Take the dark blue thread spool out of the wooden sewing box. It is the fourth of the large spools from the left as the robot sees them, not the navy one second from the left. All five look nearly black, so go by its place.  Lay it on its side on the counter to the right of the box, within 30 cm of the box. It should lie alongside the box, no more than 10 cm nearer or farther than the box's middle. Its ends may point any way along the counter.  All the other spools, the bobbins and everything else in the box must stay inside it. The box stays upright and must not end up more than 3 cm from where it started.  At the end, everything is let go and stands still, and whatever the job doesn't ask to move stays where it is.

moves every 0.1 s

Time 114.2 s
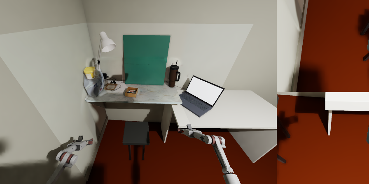C534 R595699401496568573600502503078e607656255 L398710382498569572600500503078e397658237 E500536

R500498498 L504494502499500500500
R502499493 L513486505497501500500
R503493488 L522472509495502500500
R503489485 L529462513494503500500
R503486481 L533455516493503499500
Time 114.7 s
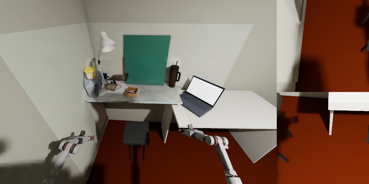C534 R594693396496568573600503504078e607656252 L404700384498577564600501502078e399657247 E500536

R502483478 L534453516492503499500
R503480475 L535450518493503500500
R503479474 L536451518493503500500
R503479474 L536452517492503500500
R503479474 L535451517492503500500
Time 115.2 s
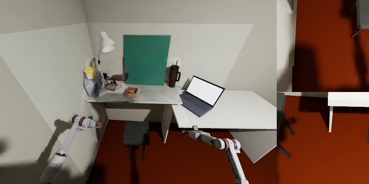C534 R594680384496568573600502504078e609657244 L419678391499587549600502499078e406649275 E500536

R503480476 L535451517492504500500
R503481477 L535451516492504500500
R503484480 L533453515493503500500e512463551
R503487483 L532456515493503499500e508462547
R503492488 L522467511495503500500
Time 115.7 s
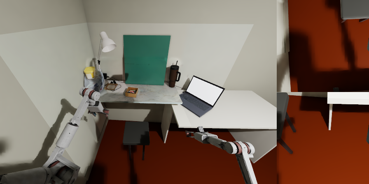C534 R595670374496568573600502504078e611657239 L433656398501594535600501495078e413633301 E500536

R503496492 L517476508498502500500
R503500496 L511488504
R502502498 L506495502e497496505
R502503499 L504498501e495498503
R503504499 L503498501
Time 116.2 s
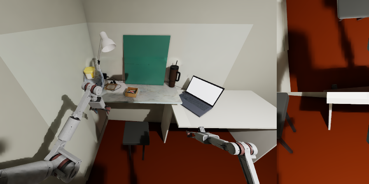C534 R595669372496568573600502504078e612656238 L436653399501594533600500494078e414628305 E500536

R503504499 L505498501
R502504499 L505498500
R501502499 L503499500
hold
B505498501
B509495501
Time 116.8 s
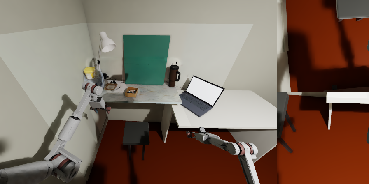C534 R595669372496568573600502504078e612656238 L437652399502594533600500494078e414628306 E500536

B513493501
B517491500
B518491500
B518491500
B518491500
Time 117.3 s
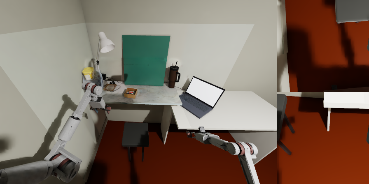C534 R595669372496568573600502504078e612656238 L437652399502594533600500494078e414628305 E500536

B518491500
B518491500
B518490500
B518490500
B518490500
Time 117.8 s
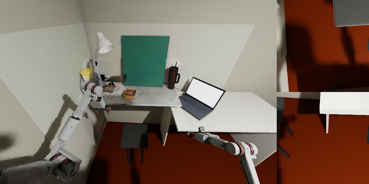C534 R595669372496568573600502504078e612656238 L437652399502594533600500494078e414628305 E500536

B518491500
B518491500
B518491500
B518491500
B518490500
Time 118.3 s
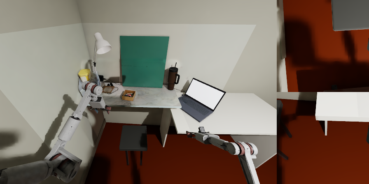C534 R595669372496568573600502504078e612656238 L437652399502594533600500494078e414628305 E500536

B518490500
B518490500
B518491500
B518491500
B518491500
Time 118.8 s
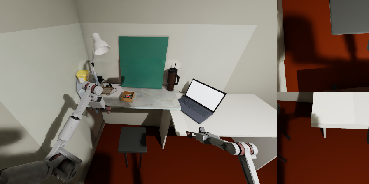C534 R595669372496568573600502504078e612656238 L437652399502594533600500494078e414628305 E500536

B518491500
B518490500
B518490500
B518490500
B518491500
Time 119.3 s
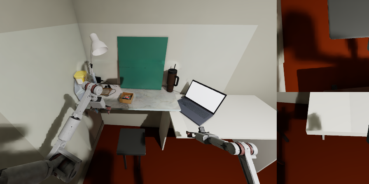C534 R595669372496568573600502504078e612656238 L437652399502594533600500494078e414628305 E500536

B518491500
B518491500
B518491500
B518491500
B518491500
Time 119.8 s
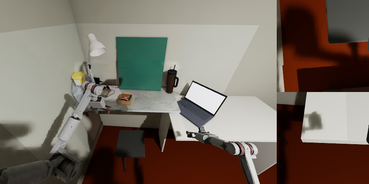C534 R595669372496568573600502504078e612656238 L437652399502594533600500494078e414628305 E500536

B518490500
B518490500
B518490500
B519491500
B519491500
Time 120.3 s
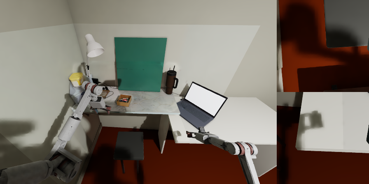C534 R595669372496568573600502504078e612656238 L437652399502594533600500494078e414628305 E500536

B519491500
B518491500
B518490500
B518490500
B518490500
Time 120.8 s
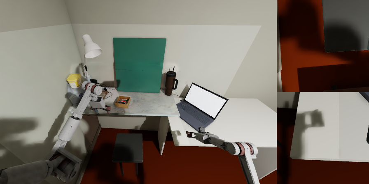C534 R595669372496568573600502504078e612656238 L437652399502594533600500494078e414628305 E500536

B518491500
B518491500
B518491500
B518491500
B518490500
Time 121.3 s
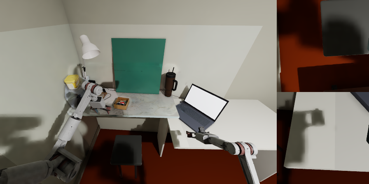C534 R595669372496568573600502504078e612656238 L437652399502594533600500494078e414628305 E500536

B518490500
B518490500
B518491500
B518491500
B518491500
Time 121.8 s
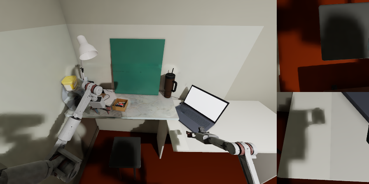C534 R595669372496568573600502504078e612656238 L437652399502594533600500493078e414628305 E500536

B518491500
B518491500
B518491500
B518490500
B518490500
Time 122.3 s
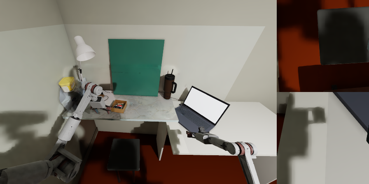C534 R595669372496568573600502504078e612656238 L437652399502594533600500493078e414628305 E500536

B518490500
B518491500
B518491500
B518491500
B518491500
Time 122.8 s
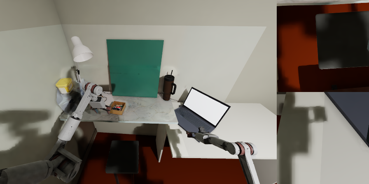C534 R595669372496568573600502504078e612656238 L437652399502594533600500493078e414628305 E500536

B518490500
B518490500
B518490500
B518491500
B518491500
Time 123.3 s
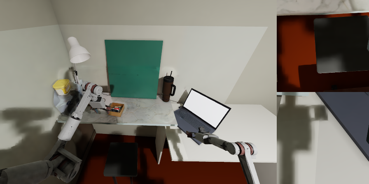C534 R595669372496568573600502504078e612656238 L437652399502594533600500493078e414628305 E500536

B518491500
B518491500
B518491500
B518490500
B518490500
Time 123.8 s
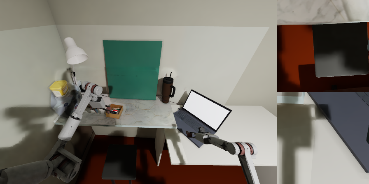C534 R595669372496568573600502504078e612656238 L437652399502594533600500493078e414628305 E500536

B518490500
B518491500
B518491500
B518491500
B518491500
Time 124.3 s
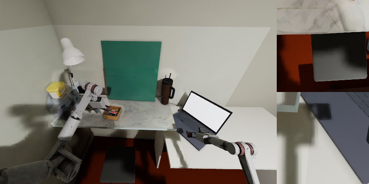C534 R595669372496568573600502504078e612656238 L437652399502594533600500493078e414628305 E500536

B518490500
B518490500
B518490500
B518491500
B518491500
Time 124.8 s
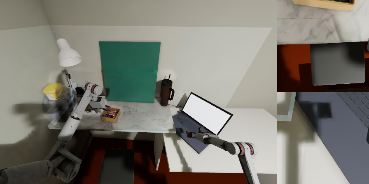C534 R595669372496568573600502504078e612656238 L437652399502594533600500493078e414628305 E500536

B518491500
B518491500
B518491500
B518491500
B518490500
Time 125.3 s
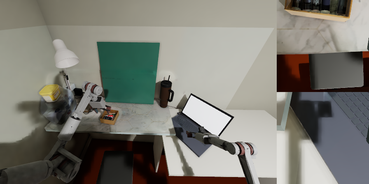C534 R595669372496568573600502504078e612656238 L437652399502594533600500493078e414628305 E500536

B518490500
B518490500
B518491500
B518491500
B518491500
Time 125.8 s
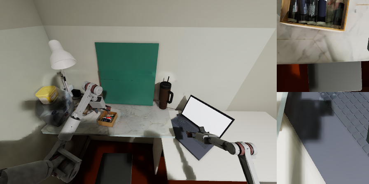C534 R595669372496568573600502504078e612656238 L437652399502594533600500493078e414628305 E500536

B518491500
B518490500
B518490500
B518490500
B519491500
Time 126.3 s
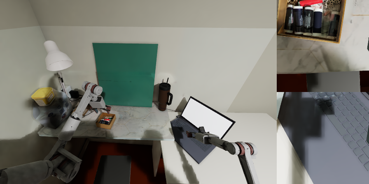C534 R595669372496568573600502504078e612656238 L437652399502594533600500493078e414628305 E500536

B519491500
B518491500
B518491500
B518490500
B514493500
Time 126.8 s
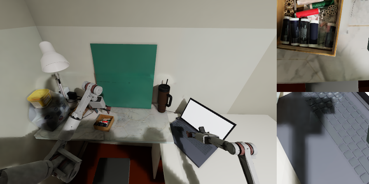C534 R595669372496568573600502504078e612656238 L437652399502594533600500493078e414628305 E500536

B509495500
B505497500
hold
hold
hold
L501503500500500504460
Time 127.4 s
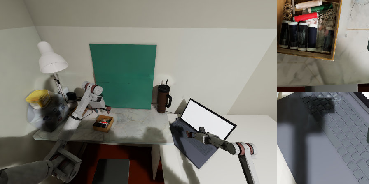C534 R595669372496568573600502504078e612656238 L437653399501594534600502493074e414628306 E500536

L503506500500500507460
L508513500499501513460
L510518499499502518471e502492508
L512520499499502521486e504490510
L511522500499502523495
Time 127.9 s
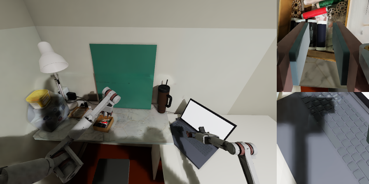C534 R595669372496568573600502504078e612656238 L441661399473591532595531491021e417625309 E500536

L510522500499503521500
L507523500499502520500
L498525501500501512500
L492526501e487503501
L490520500e482502502
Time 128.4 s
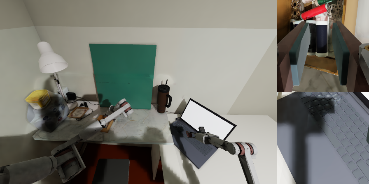C534 R595669372496568573600502504078e612656238 L441673400455583532586550489021e421622310 E500536

L491512501
L496505501
L498502500
hold
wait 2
L499503500
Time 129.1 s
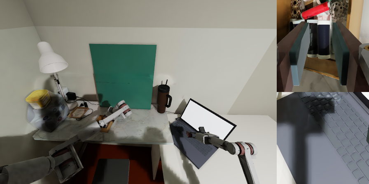C534 R595669372496568573600502504078e612656238 L440674400455583532585551489021e418623310 E500536

L497506499
L492512498
L489518498
L487522499
L487522501e486504498
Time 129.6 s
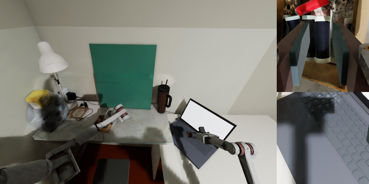C534 R595669372496568573600502504078e612656238 L435682400455583532586550489021e415626308 E500536

L489519501e488502500
L491514501
L494510500
L495508500
L497507500
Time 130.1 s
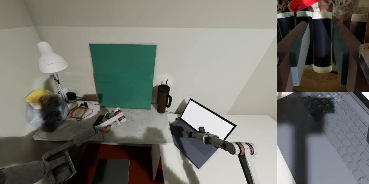C534 R595669372496568573600502504078e612656238 L432688400455583532585551489021e412627308 E500536

L499507500
L499504500
hold
L500501499500500500495
L500501499500500499495
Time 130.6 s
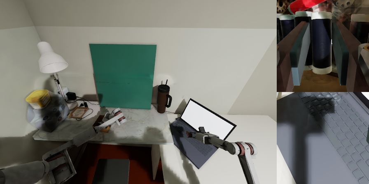C534 R595669372496568573600502504078e612656238 L432689401455583533585551489020e412627308 E500536

L500502499500500499495
L499502499499500500494
L500501499499499500495
L500501500500499500494
L499502500500500500507
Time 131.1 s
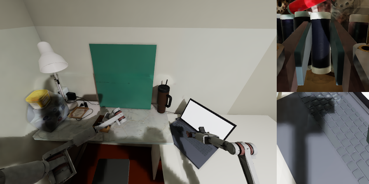C534 R595669372496568573600502504078e612656238 L432689401455583533586551489017e412627308 E500536

L500502499
L500498500
L500496501
L500489502
L500483503
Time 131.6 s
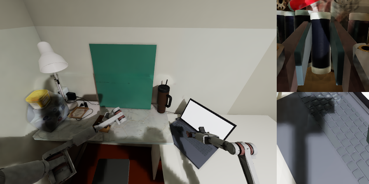C534 R595669372496568573600502504078e612656238 L431687400455584531586550488017e412626308 E500536

L501477504
L501473503
L501475503
L501479502
L500486501
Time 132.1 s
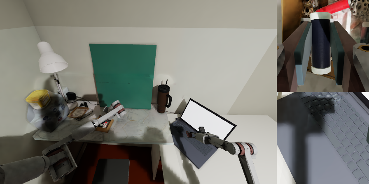C534 R595669372496568573600502504078e612656238 L432676401455584532586550488017e412623311 E500536

L500491501
L500496501
hold
hold
hold
L504498499500499498500
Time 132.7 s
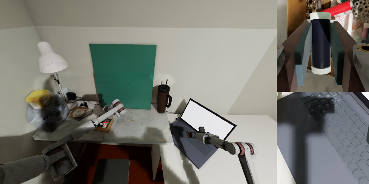C534 R595669372496568573600502504078e612656238 L432674402455584531586550488017e412622311 E500536

L507497499500499496500
L515495498499499493500
L523493497499498490500
L528495497499497485500
L531499496498496481500
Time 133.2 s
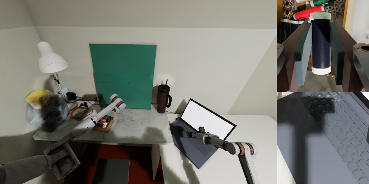C534 R595669372496568573600502504078e612656238 L442671401472591529594532492017e414622311 E500536

L530505496498495480500
L529509496498495480500e495506495
L522520496498497484500e492508494
L515530498499498490500
L508533497499498494500
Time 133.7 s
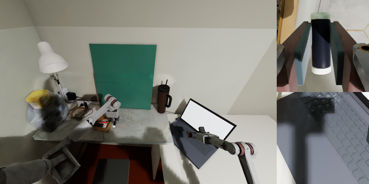C534 R595669372496568573600502504078e612656238 L455680400497596527600504497017e413626308 E500536

L501531498499499497500
L499523499
L499515498499500499500
L500510499e492500501
L500509500e491499502
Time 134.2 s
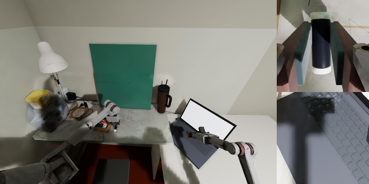C534 R595669372496568573600502504078e612656238 L455690399500597526600501498017e411629305 E500536

L498504501
hold
hold
hold
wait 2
L500501500500500499514
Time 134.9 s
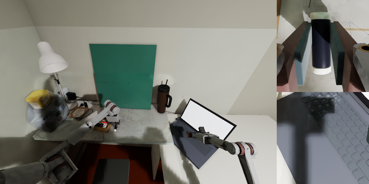C534 R595669372496568573600502504078e612656238 L455690400500597526600501498018e410628306 E500536

L500501500500500499507
hold
hold
hold
hold
L500495500
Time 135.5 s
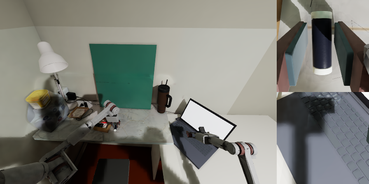C534 R595669372496568573600502504078e612656238 L455690400500597526600501498025e410629306 E500536

L500491500
L501482499
L500474498
L500466497500500500528
L500462495500500500528
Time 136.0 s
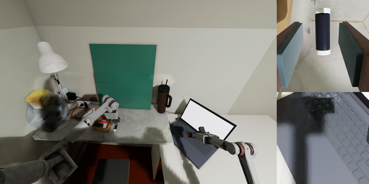C534 R595669372496568573600502504078e612656238 L455678397500597525600501498041e410627307 E500536

L501465495501500500538
L501469495501500500523
L501479496500500500520
L501486499500500499510e495494506
L501494499500500499506e494496504
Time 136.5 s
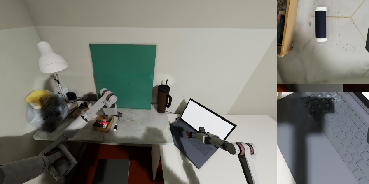C534 R595669372496568573600502504078e612656238 L455666395500597525600500498076e409624310 E500536

L499498500
hold
hold
hold
hold
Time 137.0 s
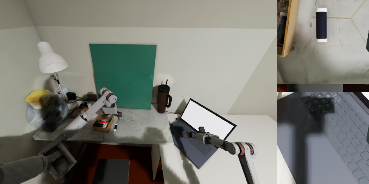C534 R595669372496568573600502504078e612656238 L455666395500597525600500498077e409623310 E500536

hold
hold
hold
hold
hold
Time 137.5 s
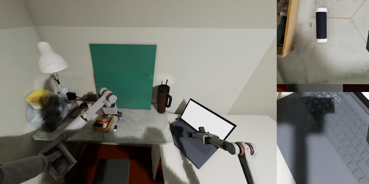C534 R595669372496568573600502504078e612656238 L455666395500597525600500498077e409623310 E500536

hold
hold
hold
hold
hold
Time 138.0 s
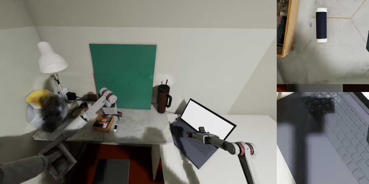C534 R595669372496568573600502504078e612656238 L455666395500597525600500498077e409623310 E500536

done
